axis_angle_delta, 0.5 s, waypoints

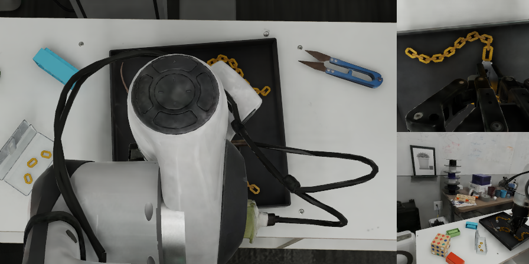R 589 37 20, -1 1 -100, 2 100 1, 13. Camera 448 5 858, 22 2 -98, 1 -100 -2

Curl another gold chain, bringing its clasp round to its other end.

position: 0.9 -1.5 0.3; rotation: -0.03 -0.01 -1.00 28.0; gripper: 0.0
